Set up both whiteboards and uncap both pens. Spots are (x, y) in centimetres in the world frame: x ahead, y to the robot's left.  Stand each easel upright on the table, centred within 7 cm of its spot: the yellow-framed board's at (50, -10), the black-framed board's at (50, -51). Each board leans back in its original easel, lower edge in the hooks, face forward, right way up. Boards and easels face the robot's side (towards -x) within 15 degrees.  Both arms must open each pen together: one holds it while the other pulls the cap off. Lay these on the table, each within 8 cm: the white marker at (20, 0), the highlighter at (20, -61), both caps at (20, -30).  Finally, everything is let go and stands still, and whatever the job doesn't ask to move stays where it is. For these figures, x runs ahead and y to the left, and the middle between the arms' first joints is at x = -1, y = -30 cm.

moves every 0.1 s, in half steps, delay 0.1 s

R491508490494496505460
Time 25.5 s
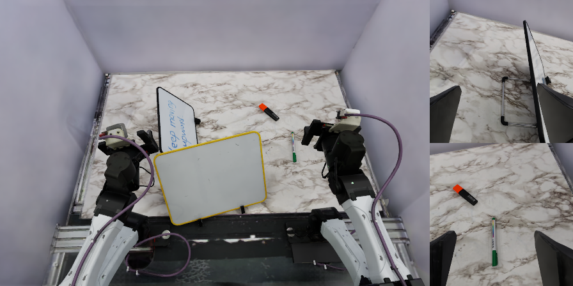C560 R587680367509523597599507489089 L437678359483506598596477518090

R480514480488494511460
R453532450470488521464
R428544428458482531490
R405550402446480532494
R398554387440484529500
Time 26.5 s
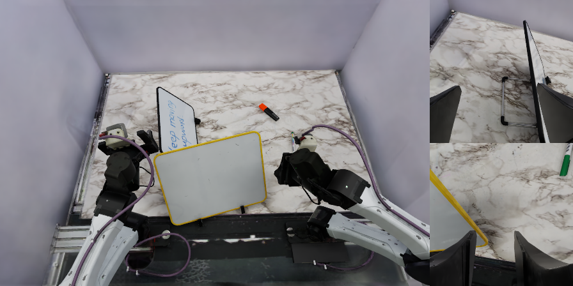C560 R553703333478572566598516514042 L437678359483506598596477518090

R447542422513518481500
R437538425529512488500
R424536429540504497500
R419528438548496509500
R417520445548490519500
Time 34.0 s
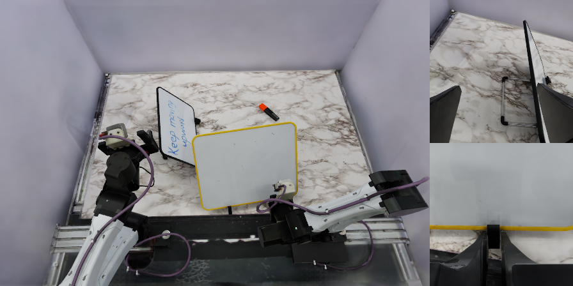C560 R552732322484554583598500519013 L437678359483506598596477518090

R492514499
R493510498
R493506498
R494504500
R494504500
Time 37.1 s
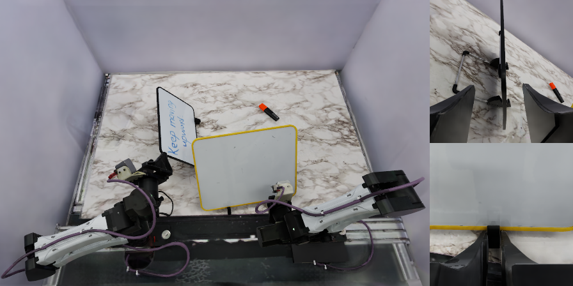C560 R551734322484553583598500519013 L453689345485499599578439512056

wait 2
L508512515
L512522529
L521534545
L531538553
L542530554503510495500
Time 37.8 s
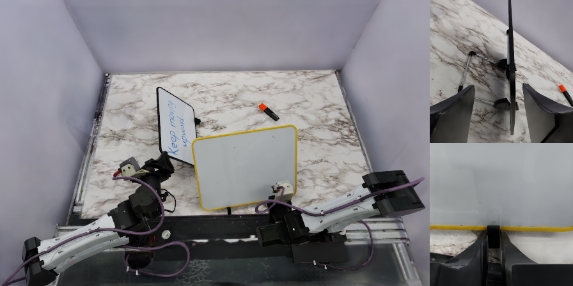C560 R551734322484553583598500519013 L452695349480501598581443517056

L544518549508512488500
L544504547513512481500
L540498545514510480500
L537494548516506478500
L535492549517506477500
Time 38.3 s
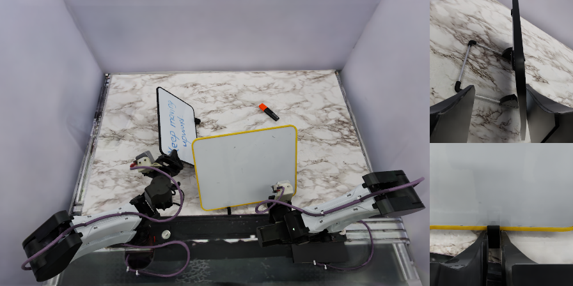C560 R551734322484553583598500519013 L459707358483506598584449517056

L532488554517504477500
L529484560519504476500
L520472562518502478500
L516466563517502483500
L511460557516502485500
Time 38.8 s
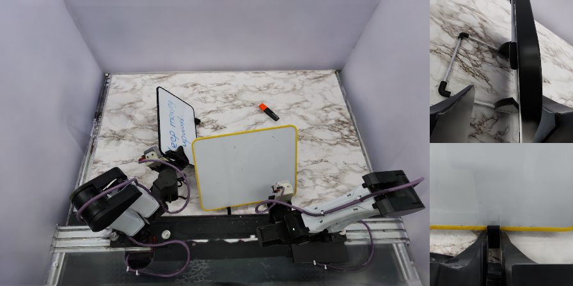C560 R551734322484553583598500519013 L461713366484506599582446517056

L511460555515504487500
L513466542513504491500
L514470531510504494500
L514470522510504494500
L512472519509504495500
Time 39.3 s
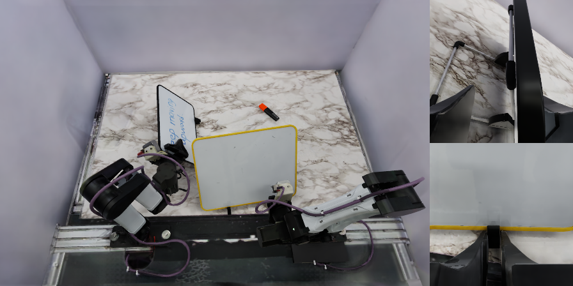C560 R551734322484553583598500519013 L461712371484504599581443516056

L512472519509502495500
L510472518509502495500
L508474515509502495500
L504482510506500498500
L501490504
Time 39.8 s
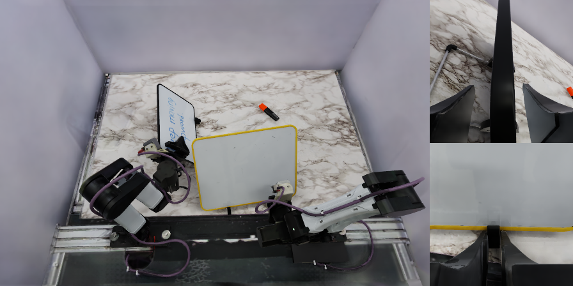C560 R551734322484553583598500519013 L462709373485501599579441513056

L501494501
hold
hold
hold
L499500501500500500460
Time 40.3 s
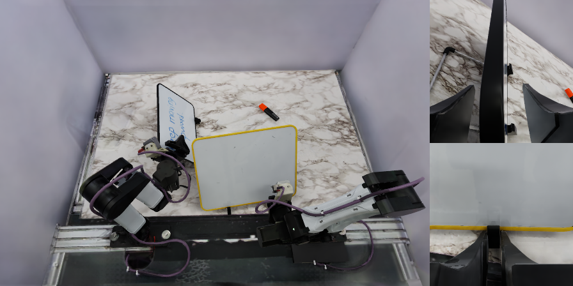C560 R551734322484553583598500519013 L463709373485501599580441512056

L497500500500500500460
L497500500500500500460
L499500499500500500482
L499502499500500500487
L497504500499500501487
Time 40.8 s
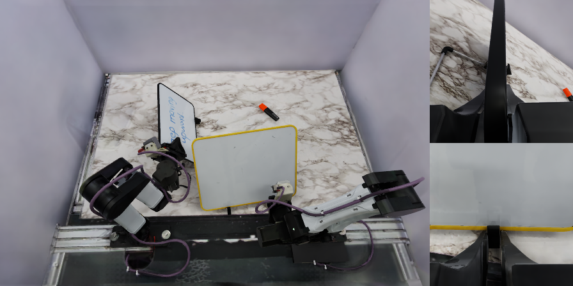C560 R551734322484553583598500519013 L463708373486500599579440511013

L497502500500500500487
L497502500
L496504498
L499504499
L499504499
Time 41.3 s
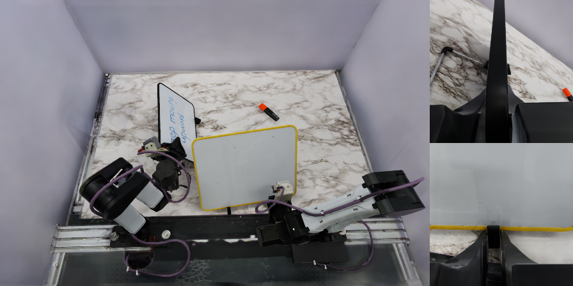C560 R551734322484553583598500519013 L463708373486500599579440511013

L499504499
L499504499
L499504499
L499504499
L497504497
L497504497
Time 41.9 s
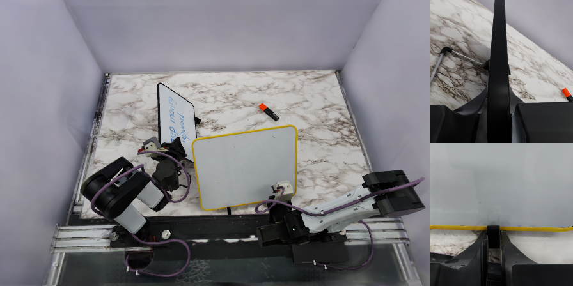C560 R551734322484553583598500519013 L463708374486500599579440511013

L497504497
L499504499
hold
L499496499
L499490499
L494478502
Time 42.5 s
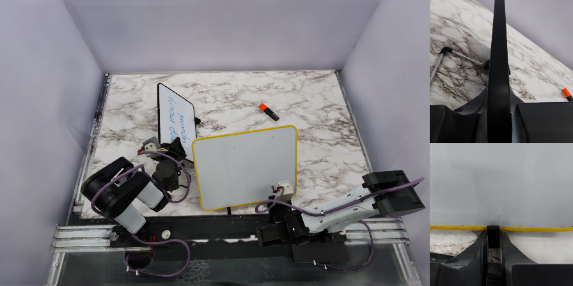C560 R551734322484553583598500519013 L463708373486500599579440511013

L490464506499502501490
L478456520497508500490
L470448532500514497490
L463452549503522495490
L468454558506530495490
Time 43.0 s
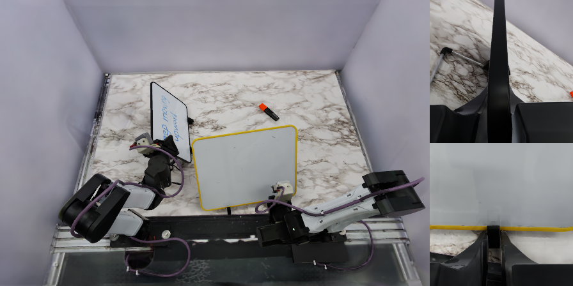C560 R551734322484553583598500519013 L453705375485504599581443515013

L472458568507538493490
L474462571509544495490
L477466574509548495490
L479466572510550496490
L488456562511550498490
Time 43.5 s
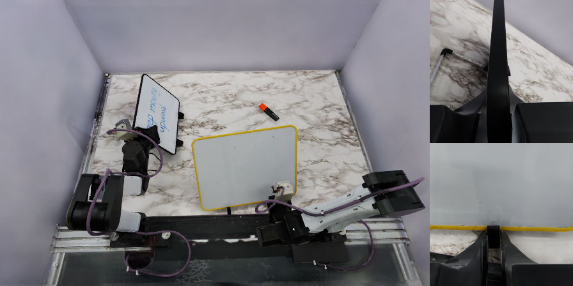C560 R551734322484553583598500519013 L439705387499507600579439505013

L495446552513548499490
L510424539513546499490
L521402532513542499490
L537370521516540500490
L548340509518536500490
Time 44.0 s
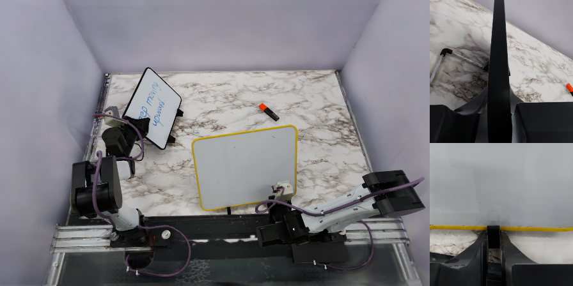C560 R551734322484553583598500519013 L435703394517511598578437493013

L559310491521532500490
L565294483523526501490
L574300472518522500490
L583314464513520499490
R500496500 L583328458509516498490
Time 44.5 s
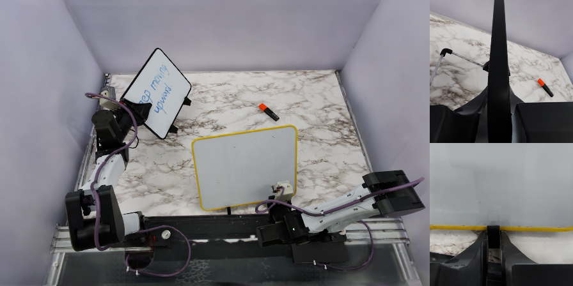C560 R551734322484554583598500519013 L444675391530505595576439479013

R500492500 L576334457509512498490
R497484505 L571330456509508498490
R495476510 L565324456511506498490
R489470521 L559320456513504497490
R483466529 L557320453513504497490
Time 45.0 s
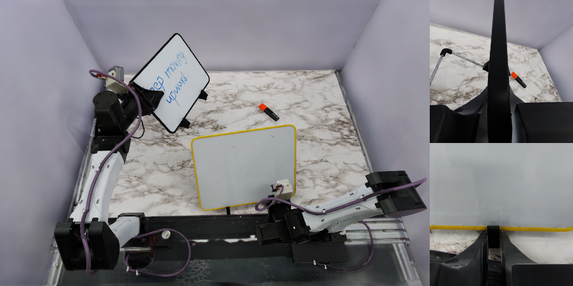C560 R550732322484556581598501519013 L459654386538508592574438474013

R473466542509500498490 L547332453514504495490
R464466550510500499490 L541342456514506495490
R452468558511500501490 L531366465514506495490
R445470562513498502490 L526386475512506495490
R438474568511498504490 L518410481512506495490
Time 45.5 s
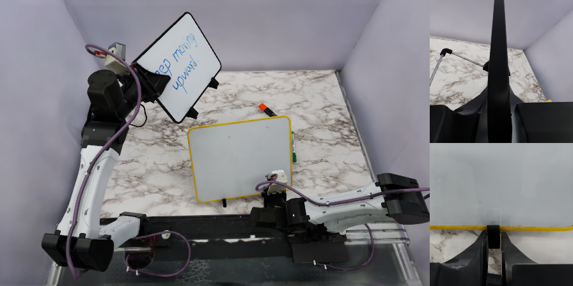C560 R546730329487558581599499516013 L466634381542507590574439471013

R430476572511496504490 L515420484512506495490
R421478580510498505490 L511426482516506494490
R414480587510498505490 L511424482519504494490
R406480596508498506490 L510422481522504494490
R402480600509498508490 L510418481523504493490
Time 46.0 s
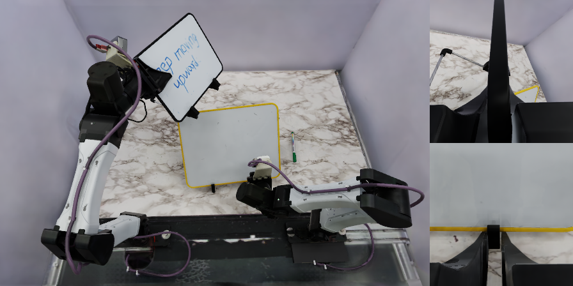C560 R534729343491557581599497513013 L466634381542512590574438474013

R400480604509498508490 L510416481523504493490
R400480604509498508490 L510414481525504492490
R403480604508498509490 L508420482523504493490
R406480605507498507490 L509442486519504494490
R408480605508500506490 L506464489513502494490
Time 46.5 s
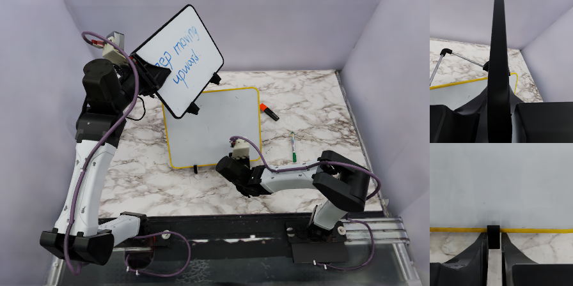C560 R517729362492557582599498512013 L467627380543506590573440469013

R410480606508500506490 L503478492509502495490
R411480605508500506490 L502486493504500496490
R414480605507502505490 L500492494
R418482604505502503490
R420482603505504503490 L500504500
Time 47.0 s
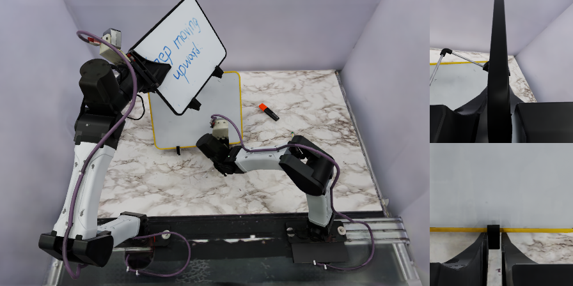C560 R499729382492556582599499510013 L468623379544501590572439465013

R424484599504504502490 L499506501
R429486598 L499508501
R436490591501504499490 L499508501
R439494586 L499508501
R450500576501504499490 L499506501
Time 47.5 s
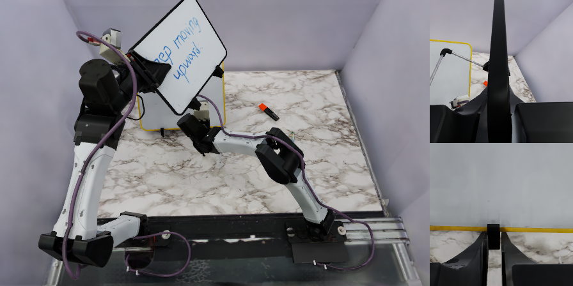C560 R483728400493555583600500508013 L468623379544501590571439465013

R456504568 L499506501
R470508553 L500506500
R477512547500504497490 L500506500
R486516536 L500506500
R490520531 L500506500
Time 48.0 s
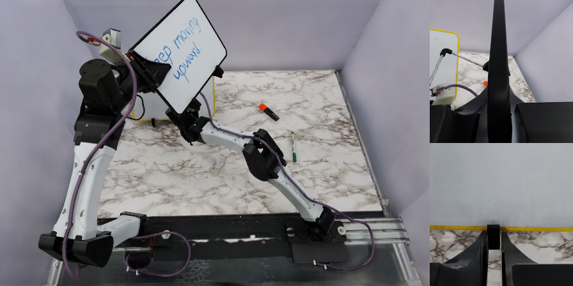C560 R473730411494554584600500507013 L468623379544501590571439465013

R499526523 L500506500
R502530517 L500506500
R508524512 L500506500
R509518510 L500506500
R511514509 L500506500
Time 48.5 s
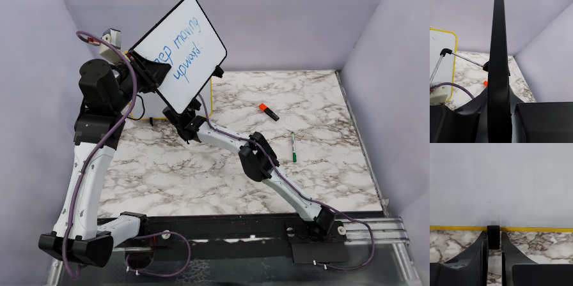C560 R472733413494554584600500506013 L468623379544501590571439465013

R511512509 L500506500
R511510509 L500506500
R511512509 L501506501
R511510509 L500506503
R509510508 L500506503
R509510508 L499504501
R508506506
R507504505
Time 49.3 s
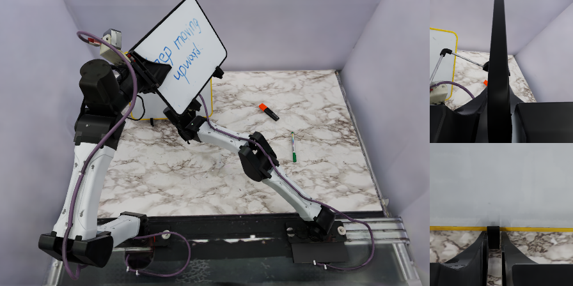C560 R472734413494554584600500507013 L468624379544501590572439466013

R505500503
hold
hold
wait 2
R500498497500502500540
R500498497500502500540
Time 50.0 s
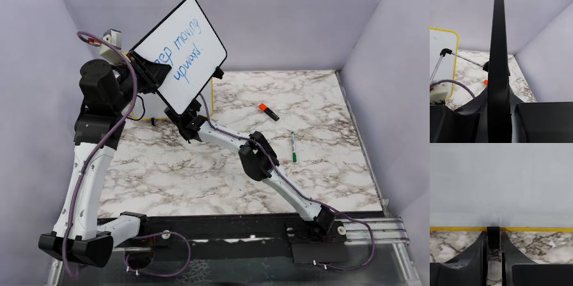C560 R473734414495555584600500506016 L468624379544502590572439466013

R500498497500502500540
R496498496500500500508
R495498494500500500505
R495498494
R495498494
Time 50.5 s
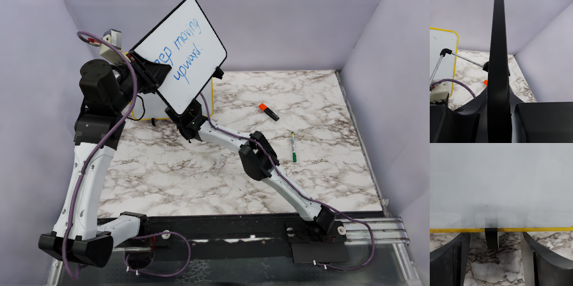C560 R474734414496554584600500505057 L468624379544502590572439466013

R496498496
R497498497
hold
R500490479
R501482459
R508472442
R507452432501494501500
R527428436500488503500
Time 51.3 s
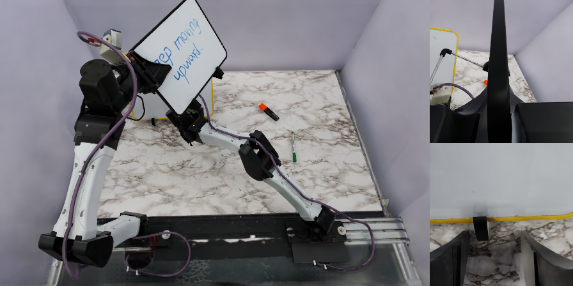C560 R477736409500556583600496503057 L468624379544502590572439466013

R547414450500484506500
R587396471501476507500
R611386487501468507500
R634388504502460506500
R639394519504456504500
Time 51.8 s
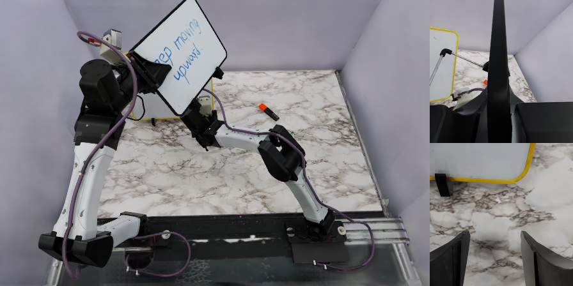C560 R497723401494559580599494512057 L468624379544502590572439466013

R635410523501450501500
R625424518499442496500
R604444518488440492500
R589460520481438490500
R581488525467440487500
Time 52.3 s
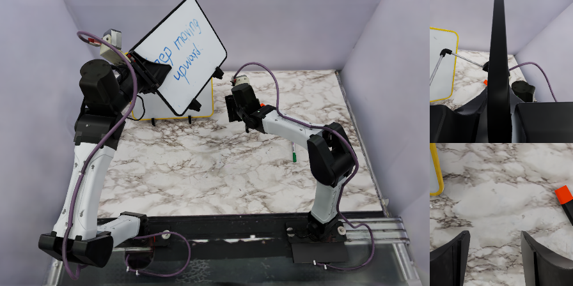C560 R528709410482562577596493528057 L468624379544502590572439466013

R579508526456442483500
R593530533449444478500
R612568527442446474500
R616594507441450472500
R609594494443454478500
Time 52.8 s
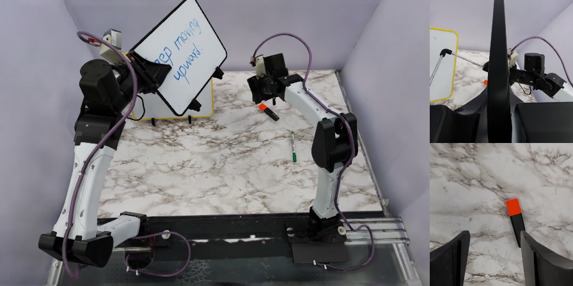C560 R552709426480579558588489546057 L468624379544502590572439466013

R573570480454458487500
R545544482466462495500
R510526472477468501500
R489514472483474505500
R482510473488480508500
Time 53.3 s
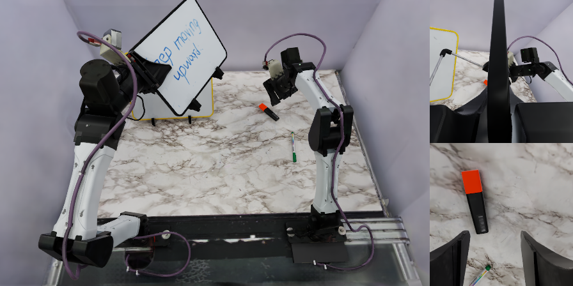C560 R566718426482590540581491557057 L468624379544502590572439466013

R480508480491484508500
R480510483492484509500
R480510483494486508500
R481508487494488508500
R486508491495492507500
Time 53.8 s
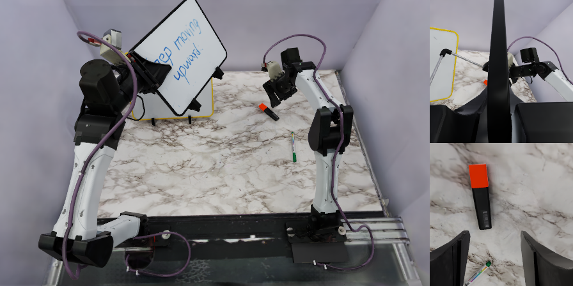C560 R565718425479590537578493562057 L468624379544502590572439466013

R489508491496494504500
R493506495
R497506497
R499506499
hold
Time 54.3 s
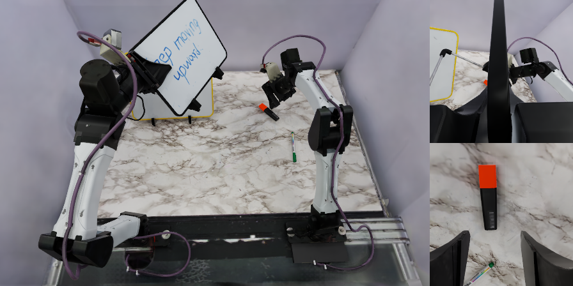C560 R564718424476590535577496564057 L468624379544502590572439466013

hold
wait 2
R499514499493502498500
R495530497485500498500
R492560497480500496500
R489580496479500497500
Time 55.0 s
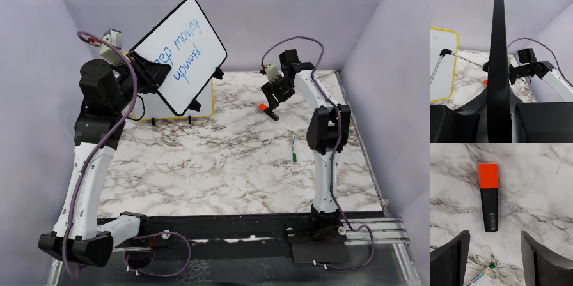C560 R564723425476592530577499564057 L468624379544502590572439466013

R488576492485500498500
R487562498493500498500
R488538505
R491528511
R492518512506500500500
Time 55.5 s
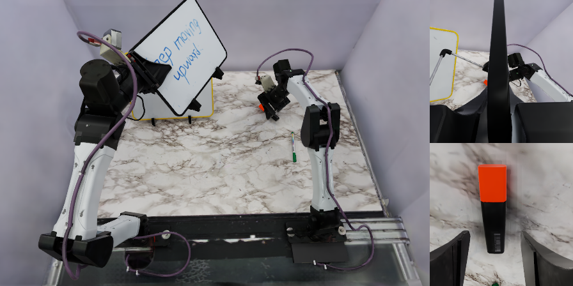C560 R563737422477595521576503565057 L468624379544502590572439466013

R494510511
R495506510
R494504508
R494504505
R494504505
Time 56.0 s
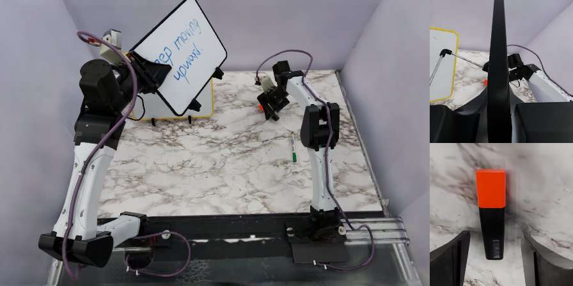C560 R563737423477595523576503565057 L468624379544502590572439466013

R496504504
R497504503
hold
hold
hold
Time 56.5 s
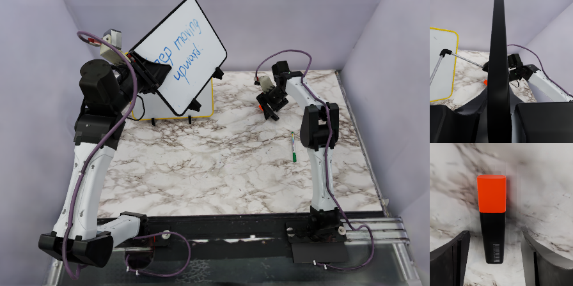C560 R562738424477594524576502565057 L468624379544502590572439466013

hold
R501500499500502500460
R501500499500502500460
R501500499500502500460
R501498499500502500476
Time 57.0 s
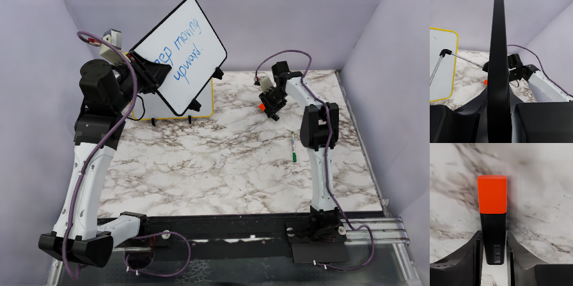C560 R562738424477594524576502565024 L468624379544502590572439466013

R501498499500502500476
R501498499500502500476
hold
hold
hold
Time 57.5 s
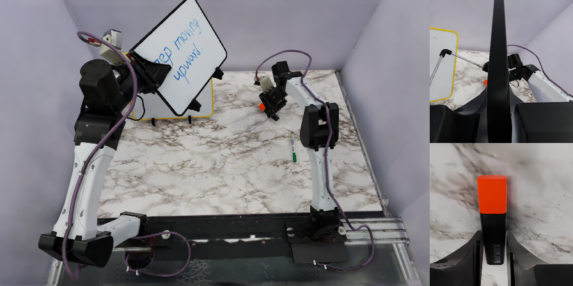C560 R562738424477594524576502564024 L468624379544502590572439466013

hold
R501482499
R501464499
R496438493503500503490
R492414485507500507490
R476384460519500521490
R460356437532500536490
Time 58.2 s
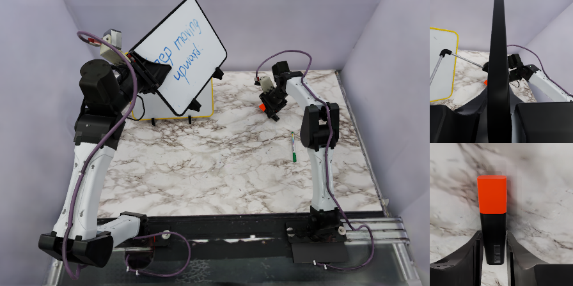C560 R562736421477595523577504563024 L468624379544502590572439466013

R436340415547498557490
R414328427565496573490
R399336431571488584490 L510510505500504500490
R394344434570482588490 L516520510500508500490
R391348431565472589490 L534540521500516500490
